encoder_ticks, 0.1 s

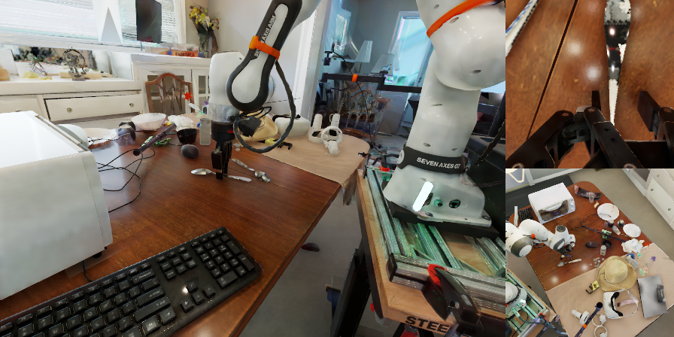R joints -6 29 6 -130 -5 160 -3, 529 11 15, 0 2 -100, -11 99 2, 42. Camera 248 651 356, 25 -87 -42, -95 -31 8
1982,2382,2114,574,1992,3863,2013,42

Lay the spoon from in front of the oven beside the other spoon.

1993,2382,2100,574,1974,3865,2019,42
